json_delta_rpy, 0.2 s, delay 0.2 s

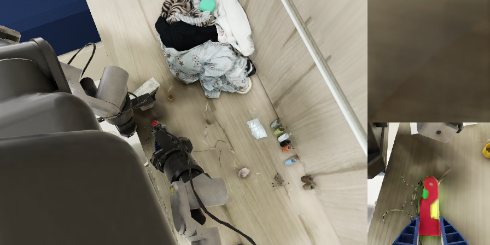R 167 157 13, -6 70 -71, 99 10 1, 22. L 69 257 -57, -7 -7 -100, 21 -98 5, 3. Camera 157 -24 909, 10 22 -97, 91 -41 0

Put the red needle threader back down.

{"right": {"position": {"x": -15.2, "y": -0.2, "z": 0.0}, "rotation": {"roll": 0.2, "pitch": 0.0, "yaw": 0.8}, "grip": 0.00}, "left": {"grip": 0.00}}
